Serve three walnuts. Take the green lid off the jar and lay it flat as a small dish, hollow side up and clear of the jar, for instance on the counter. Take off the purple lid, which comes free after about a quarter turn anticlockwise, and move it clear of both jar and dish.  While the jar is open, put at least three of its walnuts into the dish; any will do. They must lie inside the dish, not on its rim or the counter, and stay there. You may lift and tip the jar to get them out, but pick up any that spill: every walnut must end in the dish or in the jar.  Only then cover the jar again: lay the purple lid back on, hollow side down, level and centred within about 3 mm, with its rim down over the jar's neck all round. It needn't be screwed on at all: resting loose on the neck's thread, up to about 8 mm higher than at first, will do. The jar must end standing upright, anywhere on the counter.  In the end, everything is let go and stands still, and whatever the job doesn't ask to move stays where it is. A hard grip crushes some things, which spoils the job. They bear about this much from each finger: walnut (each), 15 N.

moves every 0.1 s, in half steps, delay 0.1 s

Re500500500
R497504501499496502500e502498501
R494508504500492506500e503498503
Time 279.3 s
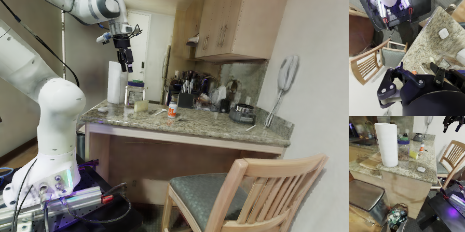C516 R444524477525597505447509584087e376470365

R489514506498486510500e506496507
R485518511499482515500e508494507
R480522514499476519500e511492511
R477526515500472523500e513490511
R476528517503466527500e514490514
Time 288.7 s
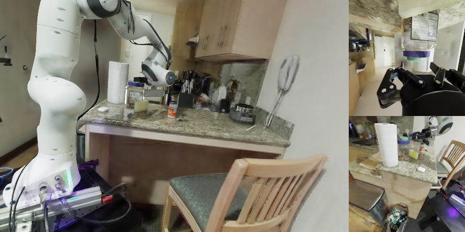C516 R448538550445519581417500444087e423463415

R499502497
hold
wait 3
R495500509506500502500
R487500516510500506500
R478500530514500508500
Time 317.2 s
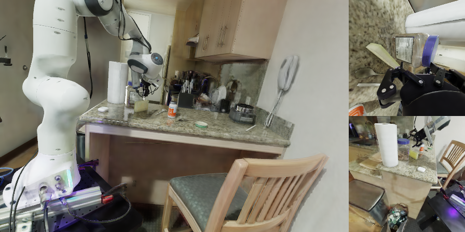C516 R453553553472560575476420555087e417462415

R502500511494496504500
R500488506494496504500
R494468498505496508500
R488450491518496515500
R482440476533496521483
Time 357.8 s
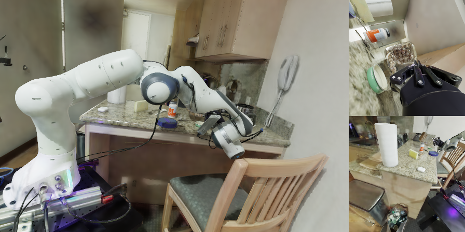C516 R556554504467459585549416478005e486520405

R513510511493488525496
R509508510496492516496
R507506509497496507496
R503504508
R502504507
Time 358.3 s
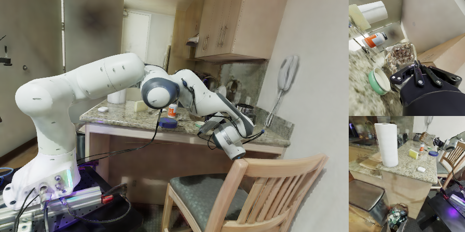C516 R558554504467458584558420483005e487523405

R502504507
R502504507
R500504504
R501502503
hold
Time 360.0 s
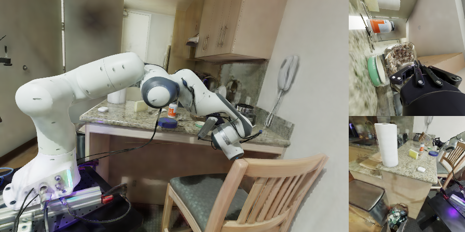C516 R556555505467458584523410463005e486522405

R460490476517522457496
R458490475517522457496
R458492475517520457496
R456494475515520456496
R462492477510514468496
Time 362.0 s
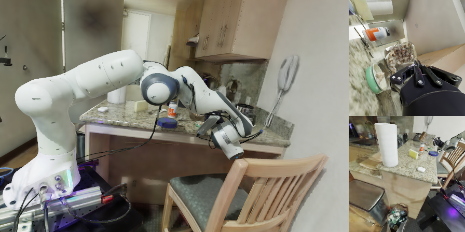C516 R556553504468457584544414473005e486520404

R513510509489486524496
R509508505492492514496
R505508504495496507496
R503506503
R502506501
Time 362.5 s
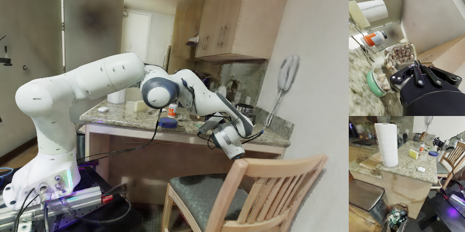C516 R558554505467457584556419480005e486523405

R501504503
R501504503
R500504500
R500504500
hold
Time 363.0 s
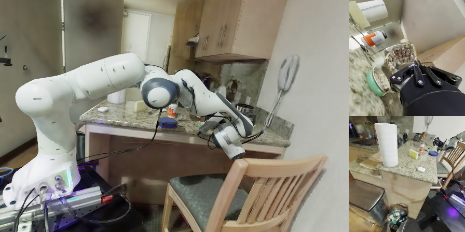C516 R558554505467458584556419481005e486523406

hold
hold
hold
hold
hold
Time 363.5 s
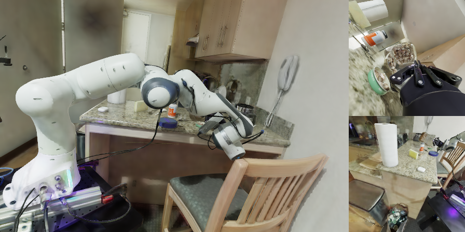C516 R558555505467458585556419482005e486521406

R492488510491502490496
R484478520480504479496
R478468530470506467496
R467460535463506458496
R457456535457506456496
R452458531455506457496
R451460526451504460496
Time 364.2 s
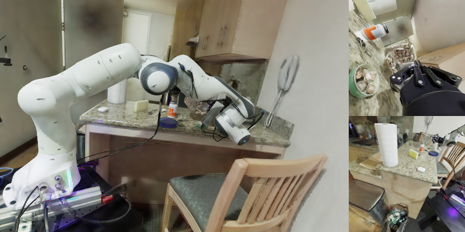C516 R557547513464481591538408496005e481510410

R453464522449504461496
R457460518448504463496
R458456514449504465496
R459438506448504467496
R460422498448504469496
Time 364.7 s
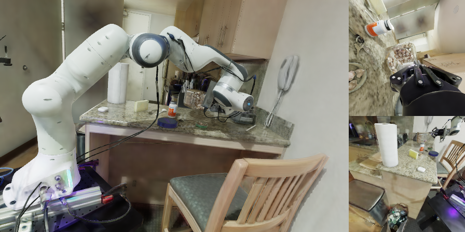C516 R552537520465515592517404522005e469492414

R455404483448506469496
R453392471448506469496
R440400460448506469496
R433414453447504471496
R421440448452504473496
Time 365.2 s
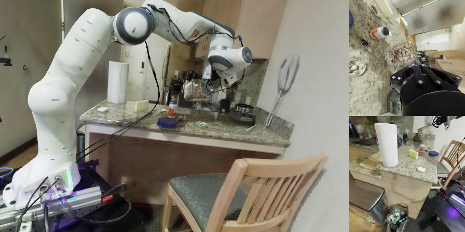C516 R546517520471545585502412547005e456478415

R416462446457502477496
R418480447465502480496
R415494443469500481496
R411500442469500481496
R411504442470500482496
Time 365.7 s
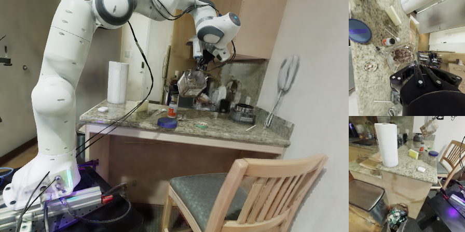C516 R530506514477566571492426567005e439467410

R406512444470500482496
R402520447469500481496
R404526448469500481496
R403534456469500481496
R400538464469500481496
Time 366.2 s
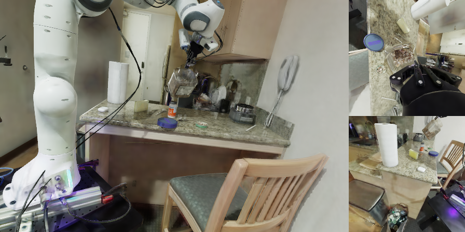C516 R514506508481579558486439578005e426461405

R405540468470500482496
R405542474470498482496
R406540477470498482496
R412540479472498483496
R412538483473498481496
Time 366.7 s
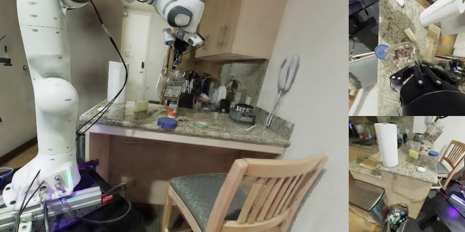C516 R497510507483587546483452586005e416459400

R413538486473498481496
R417538487473498481496
R419540492473498481496
R423544494473498481496
R427544495473498481496
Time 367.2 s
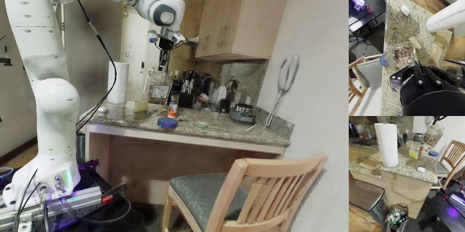C516 R477516509487594531480467592005e408458398

R432552497475498482496
R434558498477498482496
R441560499479498483496
R446566501479498481496
R451570505479498481496
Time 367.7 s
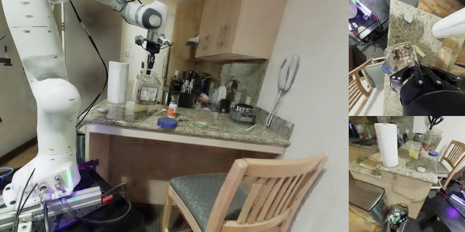C516 R463524512489598519479479596005e405459398

R462564505481498482496
R469570509481496482496
R476570512482496485496
R489560511486496486496
R498558512486496486496
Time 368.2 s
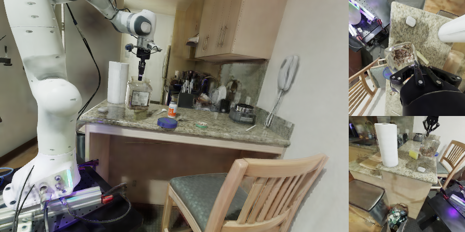C516 R452536515494599508480491597005e404459401

R506552511488496487496
R509546510490494487496
R511542511492494488496
R512536509492494488496
R512530507492494488496
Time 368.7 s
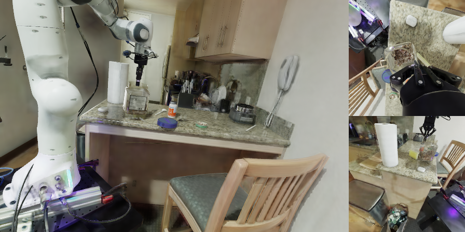C516 R450543517495600503480496598005e407459404

R513522505494494489496
R515518506495492490496
R518516505498492489496
R518516503498492489496
R517518500498494489496
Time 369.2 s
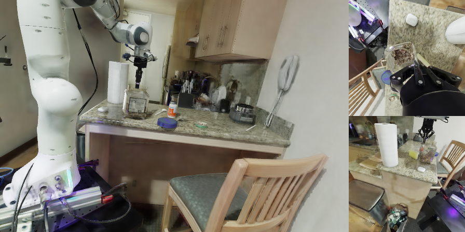C516 R450546517495600501480498598005e409459406

R515518499498494489496
R516518498498494489496
R514516497498492489496
R515514495497492490496
R515512495497492490496
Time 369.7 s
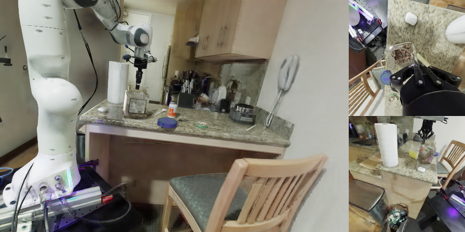C516 R450547518495600501480498598005e409460407

R515512495497492490496
R515512495497492490496
R515512495497492490496
R512512496497494490496
R508508495498496493496
R506506496
R504504495
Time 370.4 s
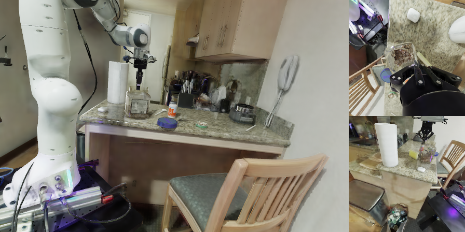C516 R451548518500600500477500597005e409460407

R506504496500500500540
R506504496500500500540
R504504495500500500539
R501500496500500500529
R496496499500498500520
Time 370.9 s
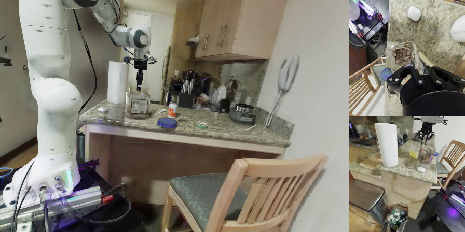C516 R452549517500600500478500598030e409460407

R496494500500498500510
R496494500
R498494499
R500494500
R500496500
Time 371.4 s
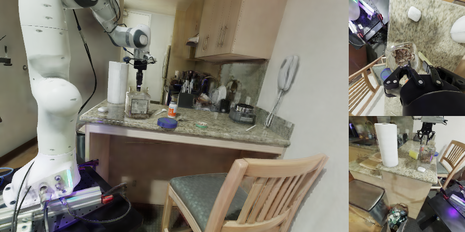C516 R452549517500600500477500597045e409460407

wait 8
R500484500
R500470500
R498446499
R499428497
R518436481515500506500
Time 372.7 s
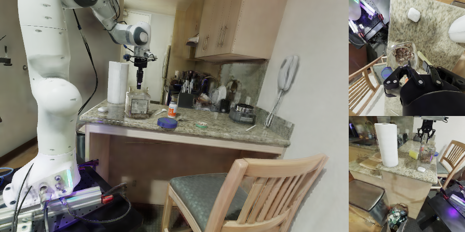C516 R452545518501600500477500597045e408459406

R537450465530498512500
R555468446535498514500
R567482432539498511500
R566492429538500508500
R562498429538500508500
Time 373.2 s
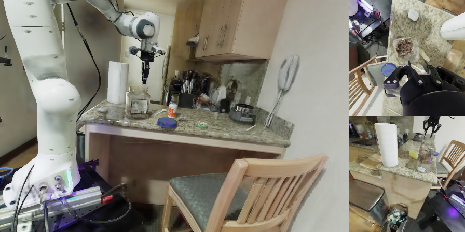C516 R462535510493598517475482595045e403459398

R559502431538500508500
R558504432538500508500
R560508433538500508500
R562512434538500508500
R561514436538500508500
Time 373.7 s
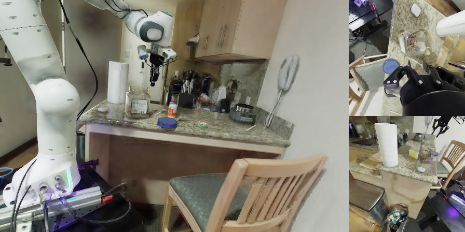C516 R475535498487592537476460589045e399459389

R563520436538500508500
R562524438538500508500
R562528440535500509500
R561534442535502509500
R560540444535500509500
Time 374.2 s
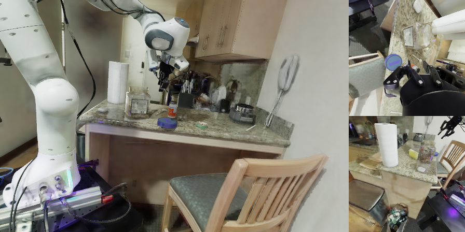C516 R487537486482582555477442578045e401459386

R559546448534500511500
R555556451534498513500
R557564453534498513500
R555568457534498513500
R551576462534498513500
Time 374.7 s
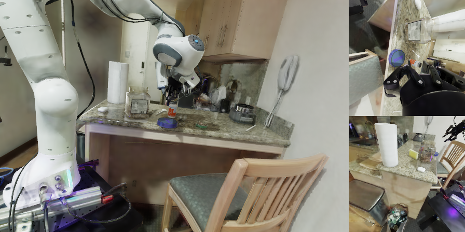C516 R498545474477565572480424562045e409459387

R550582466534498513500
R548584469532498512500
R548590476532498512500
R546596481532498512500
R544598487531498514500
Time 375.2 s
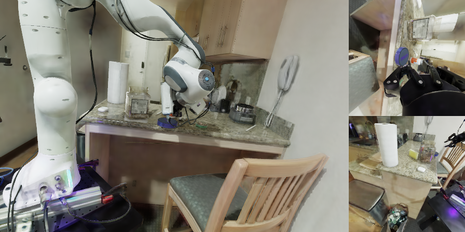C516 R504557467472549583484413546045e423460393

R536602497522498511500
R529596503512498507500
R522584509505498504500
R517566511
R513550509
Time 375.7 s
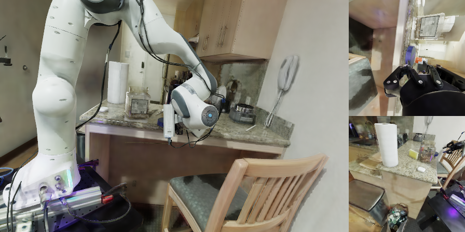C516 R507573466469538587487407535045e440466403

R512538509
R506532511
R503528514
R502528516
R502528516
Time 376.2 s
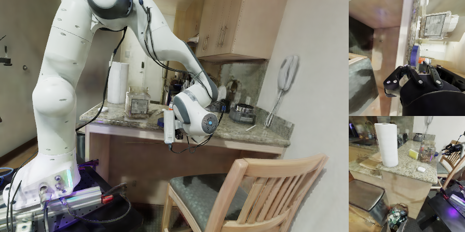C516 R508579467469537587486407535045e445469406

R502530516
R503530514
R504526512
R505520510
R505516508
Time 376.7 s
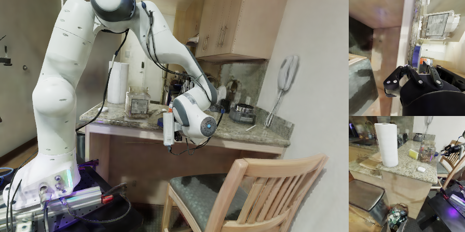C516 R508581468468537588486407534045e447470407

R505514508
R505514508
R503514508
R504514506
R502512505
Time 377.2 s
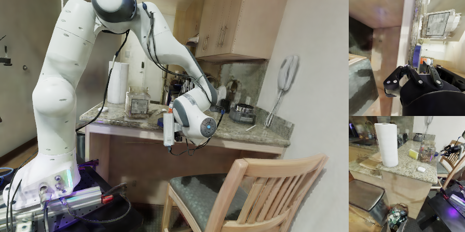C516 R508582468469536588487407534045e447470407

R503508503
R501504503
hold
hold
hold
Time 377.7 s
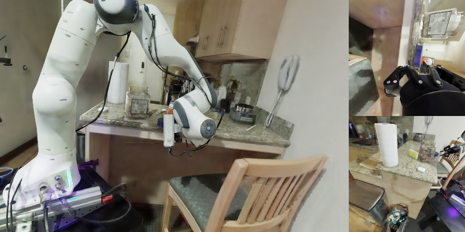C516 R508583469468537588487407534045e448471408

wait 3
R498496499
R495496507
R492498516
R489498524
R485498527
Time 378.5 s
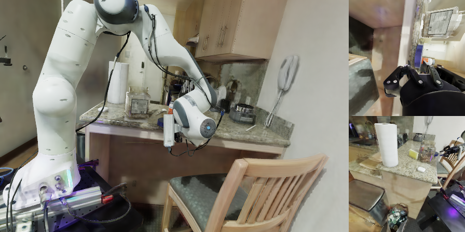C516 R508583471469537587487407535045e448471409

R486498520
R486498518
R485498516
R485498518
R485498518
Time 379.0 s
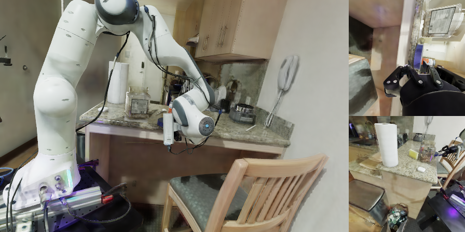C516 R508584474468537587487407535045e447471410

R485496518
R486496514
R486496509
R487494506
R489494502
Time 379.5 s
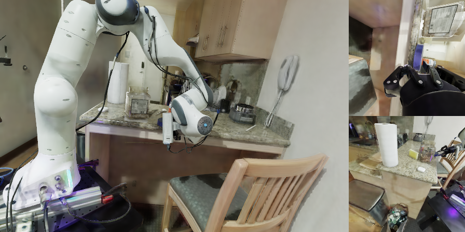C516 R507584477468537587487407535045e447471411

R489494502
R489494502
R489494502
R491494501
R494494500
R497494497
R501496498
